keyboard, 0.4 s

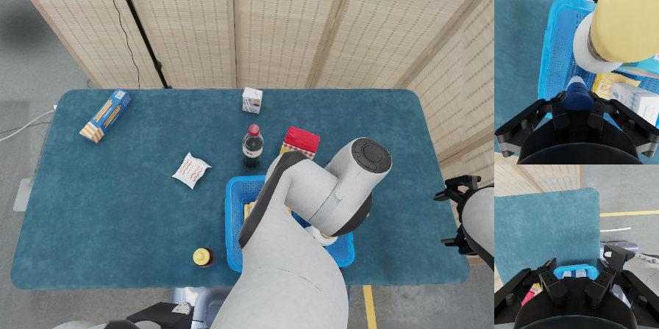R 429 549 91, 0 100 0, -9 0 -100, 84. L 213 714 170, 0 100 0, -96 0 -29, 48. Camera 848, 2 93 36, 100 -2 0

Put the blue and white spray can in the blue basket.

L> z37
